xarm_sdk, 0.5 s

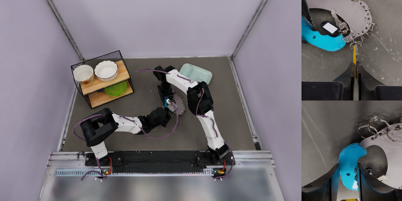R 350 -55 23, -3 0 -100, 20 -98 -1, 28. L 231 -66 53, 56 -65 -51, -76 -65 -1, 5. Camera -165 16 960, 49 3 -87, 0 -100 -3
right.set_servo_cartesian([350.2, -54.9, 22.7, -179.5, 1.5, 11.5])
right.set_gripper_position(263)
left.set_servo_cartesian([230.8, -66.2, 52.8, -179.4, -59.2, -50.0])
left.set_gripper_position(43)

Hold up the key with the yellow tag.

right.set_servo_cartesian([355.0, -59.6, 15.0, -180.7, 1.1, 11.9])
right.set_gripper_position(394)
left.set_servo_cartesian([230.2, -66.4, 52.7, -179.0, -59.0, -50.7])
left.set_gripper_position(1)
